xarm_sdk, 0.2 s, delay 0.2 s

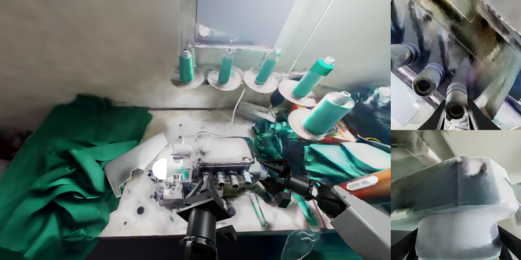R 612 -148 83, 52 82 -24, 42 -1 91, 75. L 536 68 209, 89 -19 -42, -15 74 -65, 22. Camera 426 116 619, 56 -5 -83, -2 -100 4
right.set_servo_cartesian([612.4, -148.3, 82.6, 104.5, -20.3, 142.3])
right.set_gripper_position(709)
left.set_servo_cartesian([535.8, 67.6, 209.3, -122.7, 38.9, -123.9])
left.set_gripper_position(206)

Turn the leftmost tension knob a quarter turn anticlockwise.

right.set_servo_cartesian([615.4, -149.1, 87.0, 124.9, -39.2, 132.0])
right.set_gripper_position(652)
left.set_servo_cartesian([532.7, 65.8, 205.2, -110.7, 18.4, -112.5])
left.set_gripper_position(104)
